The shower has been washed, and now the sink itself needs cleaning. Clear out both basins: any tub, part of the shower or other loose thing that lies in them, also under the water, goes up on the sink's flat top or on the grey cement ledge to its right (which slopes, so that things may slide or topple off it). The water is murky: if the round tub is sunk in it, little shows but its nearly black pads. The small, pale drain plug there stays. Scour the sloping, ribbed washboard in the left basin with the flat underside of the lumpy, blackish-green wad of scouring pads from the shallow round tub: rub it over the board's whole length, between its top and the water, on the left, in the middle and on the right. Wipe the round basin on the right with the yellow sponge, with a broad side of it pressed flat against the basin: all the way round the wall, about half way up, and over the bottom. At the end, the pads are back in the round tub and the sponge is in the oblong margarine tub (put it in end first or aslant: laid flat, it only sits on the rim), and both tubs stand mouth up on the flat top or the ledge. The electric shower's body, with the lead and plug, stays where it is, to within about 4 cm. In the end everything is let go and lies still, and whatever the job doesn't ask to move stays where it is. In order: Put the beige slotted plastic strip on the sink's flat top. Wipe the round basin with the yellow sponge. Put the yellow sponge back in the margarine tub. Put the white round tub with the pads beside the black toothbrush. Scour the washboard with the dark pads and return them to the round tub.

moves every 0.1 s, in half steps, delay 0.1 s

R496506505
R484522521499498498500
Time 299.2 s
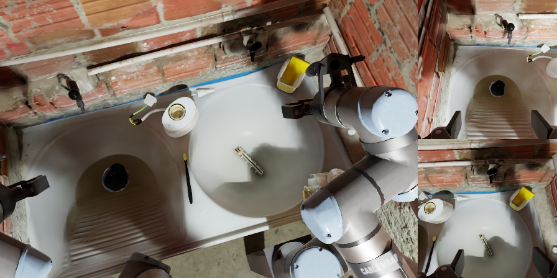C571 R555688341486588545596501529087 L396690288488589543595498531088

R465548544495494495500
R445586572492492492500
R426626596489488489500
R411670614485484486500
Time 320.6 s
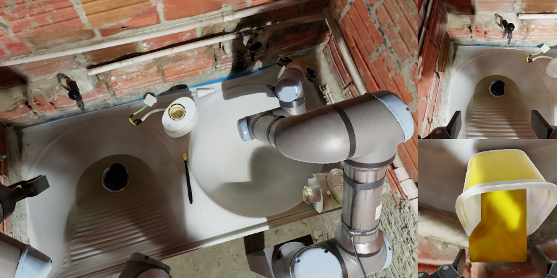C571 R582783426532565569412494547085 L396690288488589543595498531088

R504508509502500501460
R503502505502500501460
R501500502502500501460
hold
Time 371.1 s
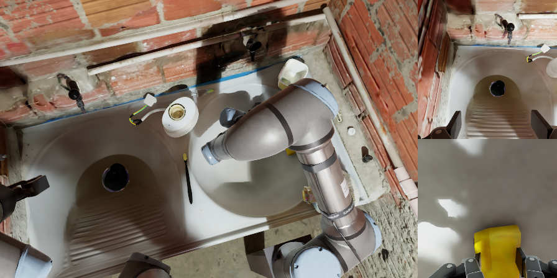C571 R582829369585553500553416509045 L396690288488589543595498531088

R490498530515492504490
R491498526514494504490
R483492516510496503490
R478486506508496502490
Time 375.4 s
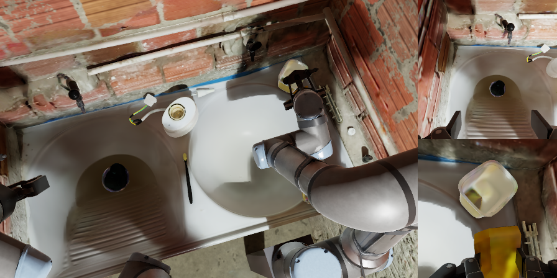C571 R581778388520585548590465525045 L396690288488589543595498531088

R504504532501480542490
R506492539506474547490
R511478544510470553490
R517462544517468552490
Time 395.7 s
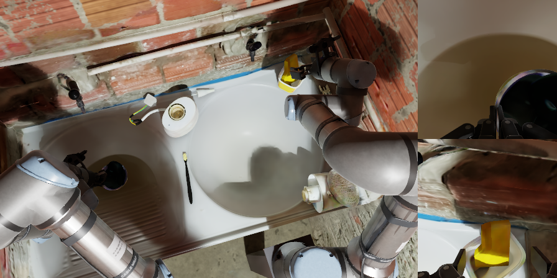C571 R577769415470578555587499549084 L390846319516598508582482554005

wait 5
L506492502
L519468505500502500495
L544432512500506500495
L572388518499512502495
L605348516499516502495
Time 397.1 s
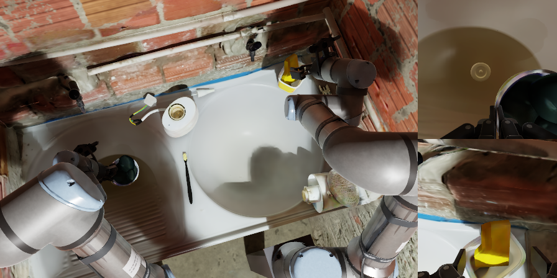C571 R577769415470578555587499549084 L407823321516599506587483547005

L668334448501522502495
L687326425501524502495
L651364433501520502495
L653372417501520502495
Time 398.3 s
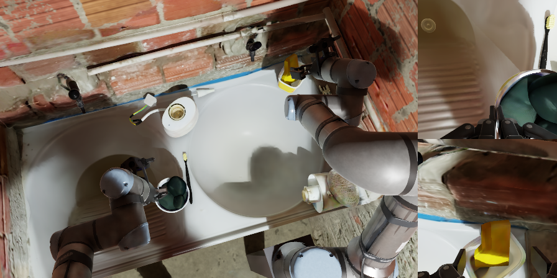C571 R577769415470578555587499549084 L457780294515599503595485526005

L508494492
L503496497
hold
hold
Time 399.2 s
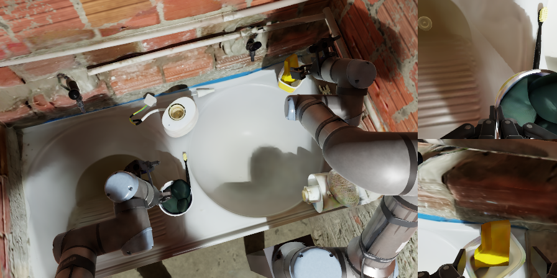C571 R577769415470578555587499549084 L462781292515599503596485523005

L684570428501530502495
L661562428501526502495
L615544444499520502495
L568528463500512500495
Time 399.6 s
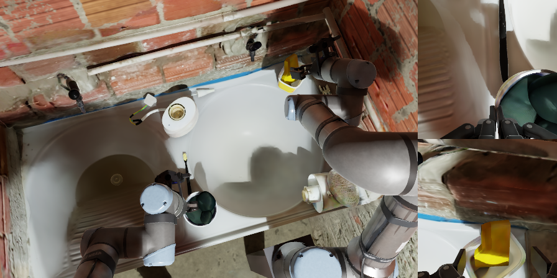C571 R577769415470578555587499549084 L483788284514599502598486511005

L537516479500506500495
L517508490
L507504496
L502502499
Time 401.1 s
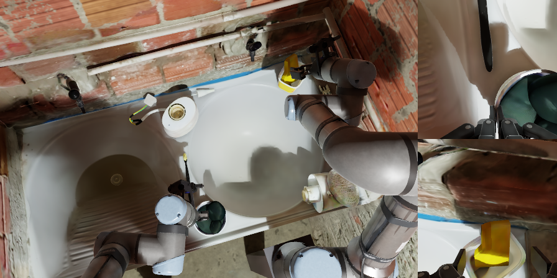C571 R577769415470578555587499549084 L487796281514599501599486509005

L498504499500500500515
L498502499500500500515
L498500499500500500515
L498500499500500500515
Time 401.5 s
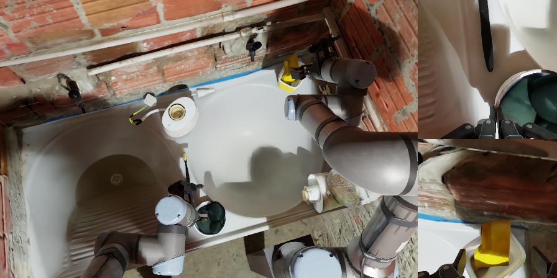C571 R577769415470578555587499549084 L487796281514599501599486509016

hold
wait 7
L499488502
L498476501
L496466501
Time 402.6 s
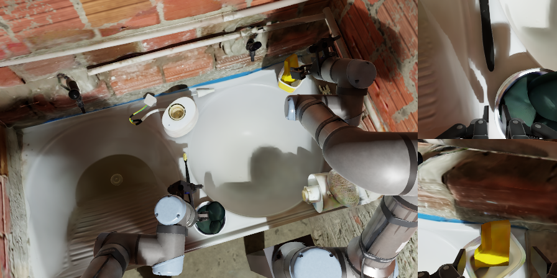C571 R577769415470578555587499549084 L486795280514599501599486509020

L495458503
L494454500
L494452500
L494454500
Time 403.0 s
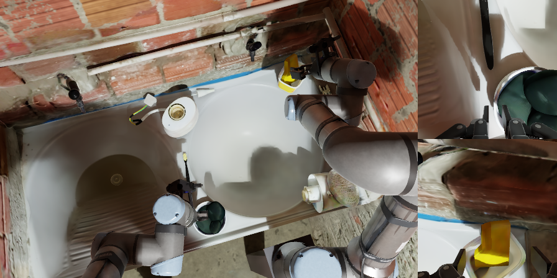C571 R577769415470578555587499549084 L486790280514599501599486509020

L496466501
L496478501
L498488501
L499494502
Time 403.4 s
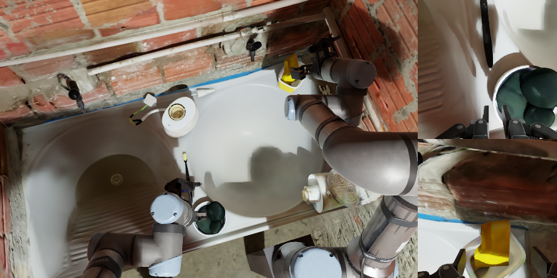C571 R577769415470578555587499549084 L485787280514599501599486509020

L499496502
hold
hold
hold
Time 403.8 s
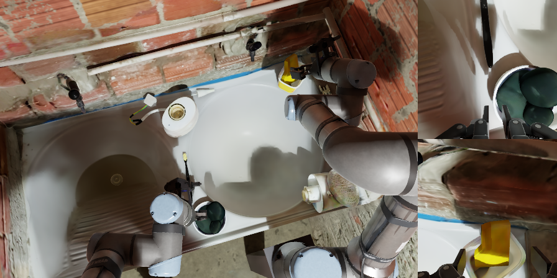C571 R577769415470578555587499549084 L485786281514599501599486509020

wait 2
L498496506
L492484523499500502500
L485462548500498506500
L473434578500496508500
L459402605501494513500
L447366626500490516500
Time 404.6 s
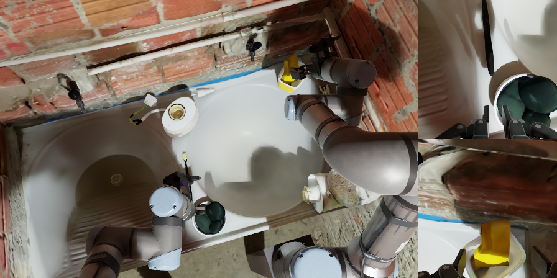C571 R577769415470578555587499549084 L483781287512599502599488509020

L435330640501488519500
L425294645501488521500
L439332610502490517500
L433306602501490519500
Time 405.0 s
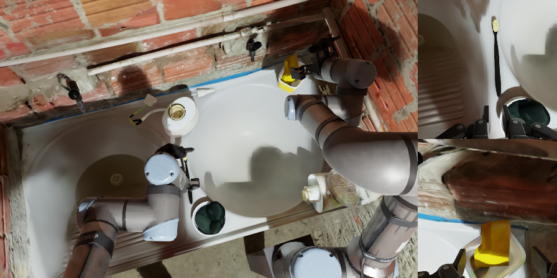C571 R577769415470578555587499549084 L475760304504600502599496514020

L426280590501488519500
L440320567500490515500
L430288558500490516500
L424262543501488519500
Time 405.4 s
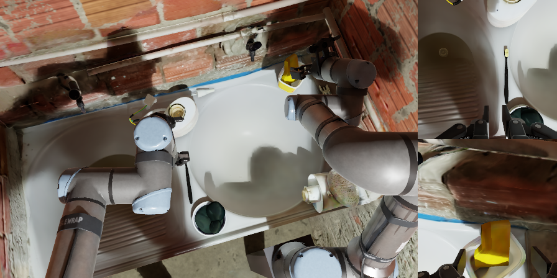C571 R577769415470578555587499549084 L467737314497600502598503518020

L438306529500490516500
L430280514501490519500
L427264495501488519500
L422242475501488521500
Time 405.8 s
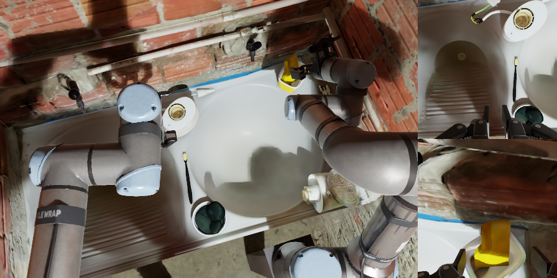C571 R577769415470578555587499549084 L459711318489599502597510522020

L439294473500490516500
L441296457500490516500
L445306443500490516500
L448308432500490516500
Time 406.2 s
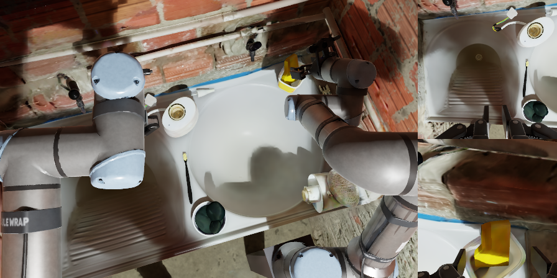C571 R577769415470578555587499549084 L451684315482598502595517526020

L452322427500490515500
L461350431501492513500
L471390446501494511500
L481430464500496506500
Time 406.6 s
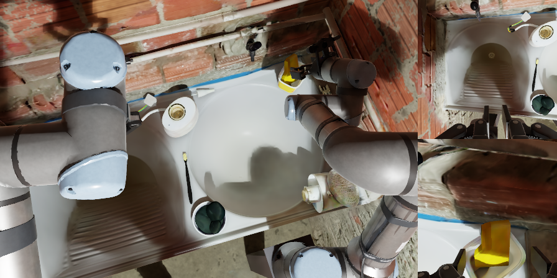C571 R577769415470578555587499549084 L446664306476597501593523530020

L489460478
L495480488
L497490495
L499496498
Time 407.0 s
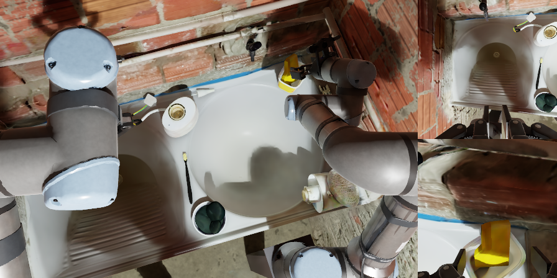C571 R577769415470578555587499549084 L445659304475597501592524531020

hold
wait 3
R495500496500502500500
R480500488496504501500
R459498474491508502500
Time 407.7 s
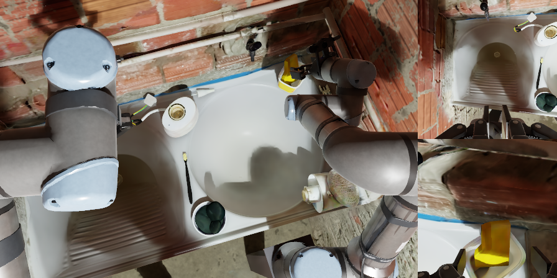C571 R577769415470578555587499549084 L444658304474597501592524531020

R433494457487514503500
R408492435482520503500
R387490413478526504500
R372490392476530504500
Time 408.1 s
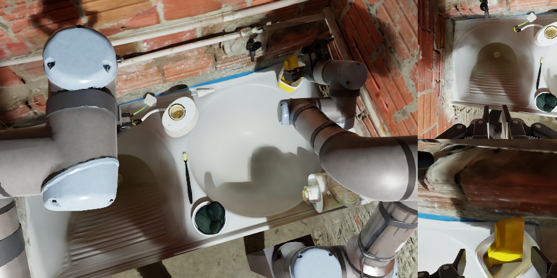C571 R568769410472581552590503543084 L444659304474597501592524531020

R367490372475534501500
R368492354475538499500
R378494340478540498500
R391496331480544497500
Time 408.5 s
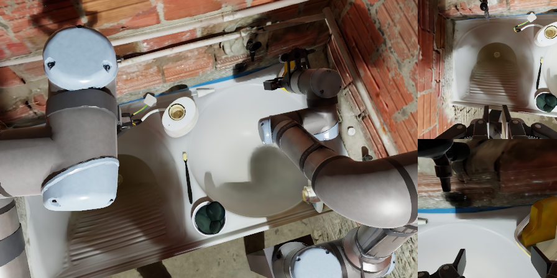C571 R552768394479586546595508529084 L444659304474597501592524531020

R406498327486544496500
R425500328491544495500
R443500335495544495500
R461502346501542496500
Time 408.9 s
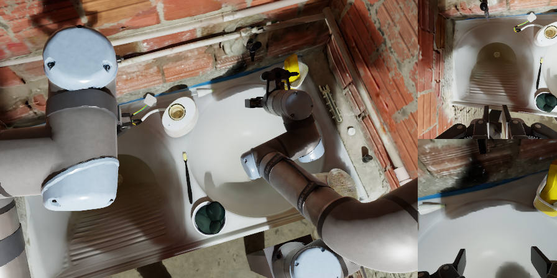C571 R540768373489589544599508510084 L444659304474597501592524531020

R476504361505540497500
R488506378509536498500
R497506396511530499500
R502506416510526501500
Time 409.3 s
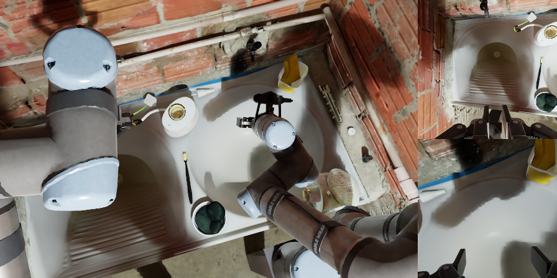C571 R537768358496589546600506496084 L444659304474597501592524531020

R505504435510520501500
R506504454508514500500
R504502472504508501500
R502502484
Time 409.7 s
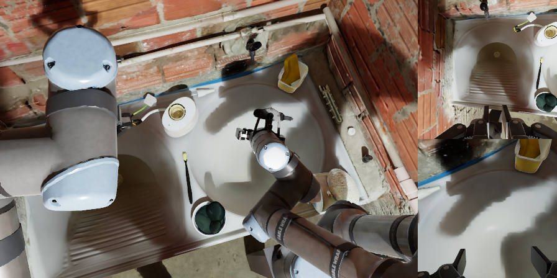C571 R538769349501587550599507487084 L444659304474597501592524531020

R502500492
R501500496
hold
hold
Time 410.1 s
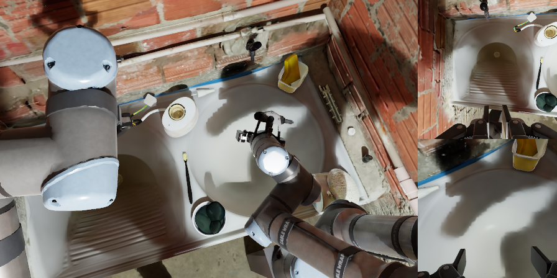C571 R538769348501587550599507486084 L444659304474597501592524531020

R497500497
R488504492499502502500
R473508484497506503500
R457512474493508504500
R440516463490512508500
R424520450487514509500
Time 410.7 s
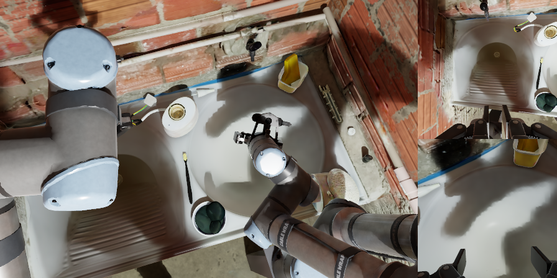C571 R535770346501587549598508483084 L444659304474597501592524531020

R410524436483518510500
R401526421480520511500
R395528407479524509500
R394528394479528509500
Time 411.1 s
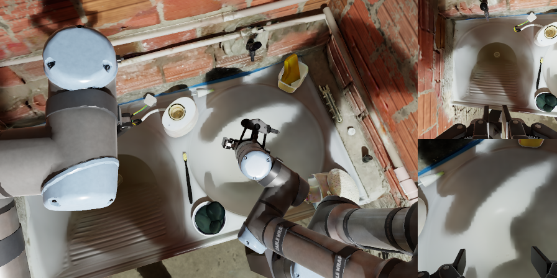C571 R524773338500591542596511475084 L444659304474597501592524531020

R395528384479530507500
R400526373481534503500
R408524367483536502500
R416522361484536498500
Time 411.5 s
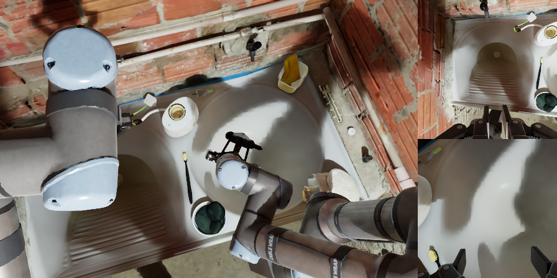C571 R511776324503594534592511462084 L444659304474597501592524531020

R427518358486538496500
R437514358489538493500
R449510360494538492500
R460508365496536491500
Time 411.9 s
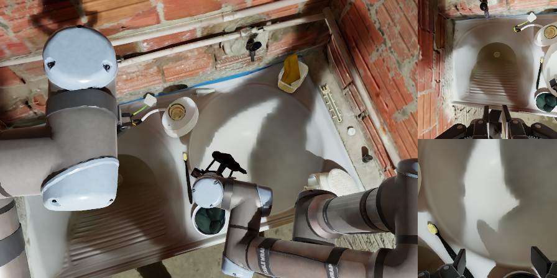C571 R502778307509596527585507447084 L444659304474597501592524531020

R471504372500534492500
R478502382503532490500
R485500394505530491500
R492498409506526491500
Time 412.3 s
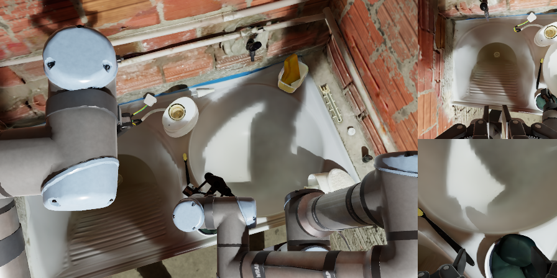C571 R499779291517595526577504436084 L444659304474597501592524531020

R496496422506522493500
R498496437505518495500
R500498454505512497500
R500498471503508497500
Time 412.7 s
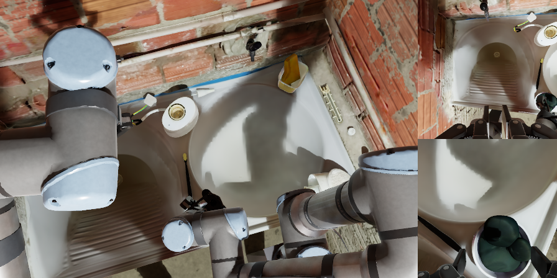C571 R499778283522594526571503429084 L444659304474597501592524531020

R498498483
R498498491
R497500495
hold
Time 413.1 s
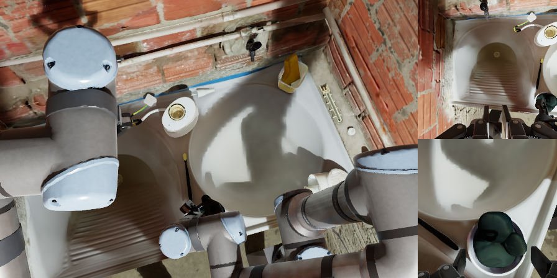C571 R499778281523594527569503428084 L444659304474597501592524531020

hold
hold
hold
hold
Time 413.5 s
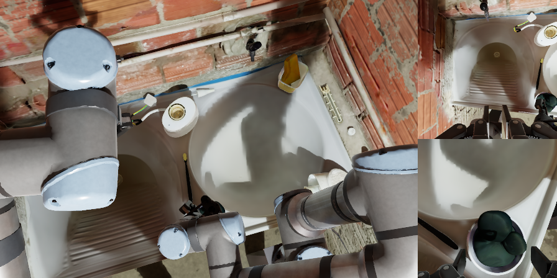C571 R498778280523594526569503428084 L444659304474597501592524531020

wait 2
R506508508
R511518511502500499500
R518526517504500495500
R523534521504500493500
R525536523504500493500
R527538524504500493500
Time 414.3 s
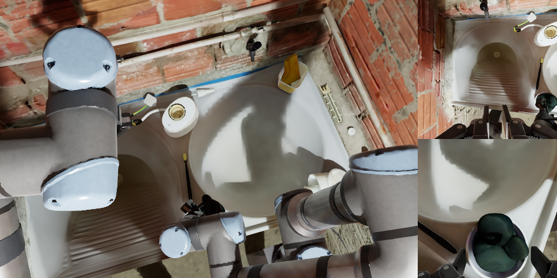C571 R500782282525593527569503428084 L444659304474597501592524531020

R525536521504498493500
R523538521504498495500
R520538518
R520540518
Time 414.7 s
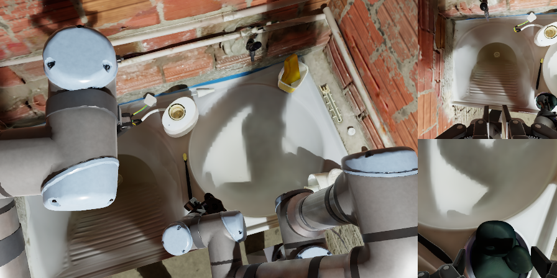C571 R503786285527592529570502428084 L444659304474597501592524531020

R518542517
R518542517501500498500
R516540517
R515536514
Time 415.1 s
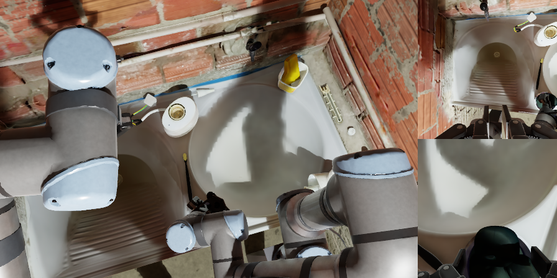C571 R505791286527592529570502429084 L444659304474597501592524531020

R513530512
R512524509
R508516508
R507510506
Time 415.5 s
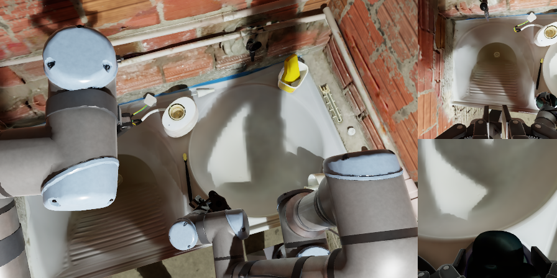C571 R506794288528592529570502429084 L444659304474597501592524531020

R505506504502500499460
R503504503502500499460
R502502501502500499460
hold
